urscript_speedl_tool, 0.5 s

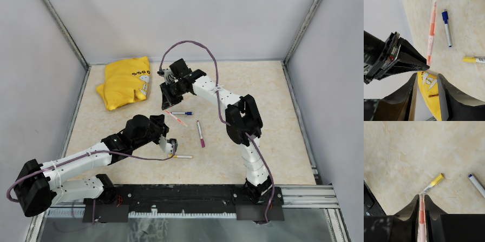R -120 807 546, -70 70 11, 61 51 60, 8. L -120 774 452, 62 48 62, -24 87 -43, 27. Camera 941, -4 86 50, 100 5 0

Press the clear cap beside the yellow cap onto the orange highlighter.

speedl(in_tool([-0.044, 0.047, 0.000, -0.58, 0.18, 0.20]), a=5) # right
rq_move(255) # right
speedl(in_tool([-0.057, 0.040, -0.066, 0.03, -0.12, -0.07]), a=5) # left
rq_move(174) # left
